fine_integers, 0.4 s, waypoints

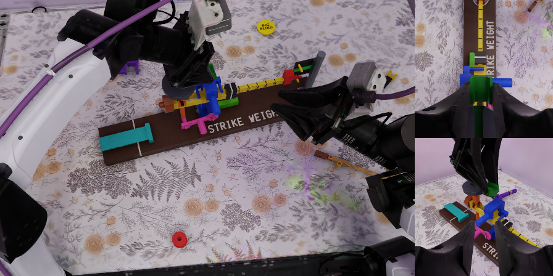R 266 -124 265, 56 81 17, 83 -56 0, 26. L 360 -5 231, 16 -80 -58, -98 -20 0, 24. Camera -47 19 813, 42 -2 -91, -7 -100 -1
26556,-12416,26486,-14744,-7735,-17423,2574,36044,-541,23099,18370,-15039,9437,2449

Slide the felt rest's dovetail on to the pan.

26548,-12411,26479,-14743,-7738,-17416,2584,36298,-717,23328,18321,-15047,9626,0
